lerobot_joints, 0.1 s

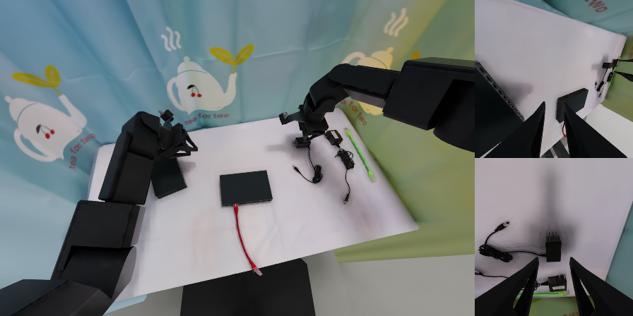R joints -65 24 90 -49 -35 58 41, 623 -199 64, 1 0 -100, 100 9 1, 49. L joints 17 -14 -7 86 48 19 -89, 545 180 89, 13 -54 -83, 15 -82 56, 28. Torso joints 41. Base. Camera 219 28 593, 51 1 -86, -1 -100 -2
{"right_j1.pos": -65.0, "right_j2.pos": 24.0, "right_j3.pos": 90.5, "right_j4.pos": -49.1, "right_j5.pos": -34.9, "right_j6.pos": 58.4, "right_j7.pos": 41.1, "right_grip.pos": 49, "left_j1.pos": 16.6, "left_j2.pos": -13.8, "left_j3.pos": -6.6, "left_j4.pos": 85.8, "left_j5.pos": 47.6, "left_j6.pos": 18.9, "left_j7.pos": -88.6, "left_grip.pos": 28, "t1.pos": 40.9, "forward.pos": 0.0, "left.pos": 0.0, "turn_left.pos": 0.0}

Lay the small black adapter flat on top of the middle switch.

{"right_j1.pos": -64.7, "right_j2.pos": 24.0, "right_j3.pos": 90.6, "right_j4.pos": -49.1, "right_j5.pos": -34.9, "right_j6.pos": 58.4, "right_j7.pos": 41.2, "right_grip.pos": 50, "left_j1.pos": 16.6, "left_j2.pos": -14.1, "left_j3.pos": -6.6, "left_j4.pos": 86.0, "left_j5.pos": 47.6, "left_j6.pos": 18.9, "left_j7.pos": -88.6, "left_grip.pos": 30, "t1.pos": 40.9, "forward.pos": 0.0, "left.pos": 0.0, "turn_left.pos": 0.0}
